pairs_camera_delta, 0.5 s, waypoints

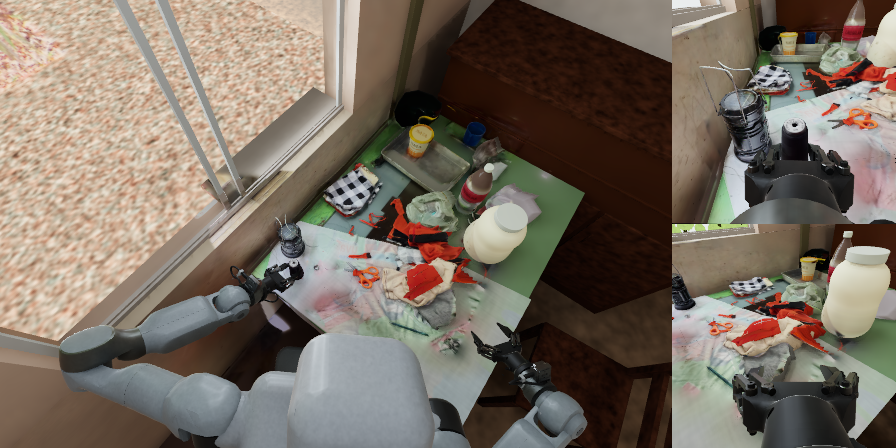R 464 325 1121, -24 -41 88, 96 -25 15, 89. L -145 156 1267, 54 -29 79, 75 59 -30, 44. Camera 1305, 1 -46 -89

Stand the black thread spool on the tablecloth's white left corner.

L: position x=-33 y=+32 z=+22 rotation rx=-0.4 ry=+0.3 rz=+1.0 grip=-44
